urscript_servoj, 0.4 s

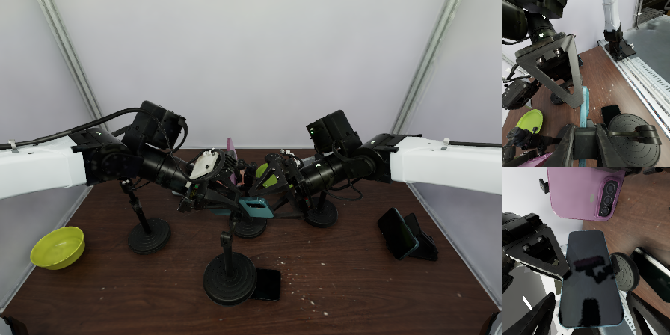R joints 40 98 75 -22 -55 47, 237 -20 225, -22 89 -40, 16 -37 -91, 85. L joints -42 89 73 -26 44 50, 230 38 243, -7 -88 -48, -94 22 -27, 24. Camera -88 6 583, 77 0 -63, 0 -100 0
servoj([0.7028, 1.7051, 1.3151, -0.3845, -0.9638, 0.8282]) # right
rq_move(26) # right
servoj([-0.7373, 1.5531, 1.2734, -0.4506, 0.7672, 0.8724]) # left
rq_move(190) # left

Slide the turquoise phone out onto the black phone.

servoj([0.7234, 1.7175, 1.3013, -0.3084, -0.9420, 0.8553]) # right
rq_move(22) # right
servoj([-0.7373, 1.5532, 1.2736, -0.4506, 0.7649, 0.8724]) # left
rq_move(255) # left
